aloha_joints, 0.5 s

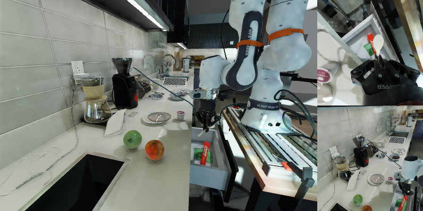R joints 7 4 16 -173 16 174 -48, 260 97 -3, -6 2 -100, -82 58 5, 10. Camera 358 720 340, 22 -91 -35, -97 -23 0
[0.117, 0.065, 0.287, -3.024, 0.274, 3.043, -0.832, 0.11]

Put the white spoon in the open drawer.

[0.274, 0.490, 0.148, -2.943, 0.227, 3.436, -0.766, 0.00]
